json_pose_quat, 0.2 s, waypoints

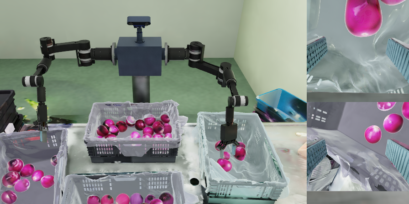R 717 -524 277, 60 6 -80, -68 -49 -54, 82. L 682 544 128, 31 3 -95, -43 90 -11, 82. Base. Camera 1845 94 1321, -83 0 -56, 0 100 0
{"right": {"position": [0.717, -0.524, 0.277], "rotation": [0.183, -0.825, 0.470, -0.257], "gripper": 0.082}, "left": {"position": [0.682, 0.544, 0.128], "rotation": [0.157, -0.224, 0.962, -0.020], "gripper": 0.082}, "base": [0.000, 0.000, 0.000]}

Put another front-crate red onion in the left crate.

{"right": {"position": [0.717, -0.525, 0.277], "rotation": [0.178, -0.827, 0.469, -0.254], "gripper": 0.084}, "left": {"position": [0.670, 0.545, 0.173], "rotation": [0.154, -0.224, 0.962, -0.012], "gripper": 0.084}, "base": [0.000, 0.000, -0.001]}
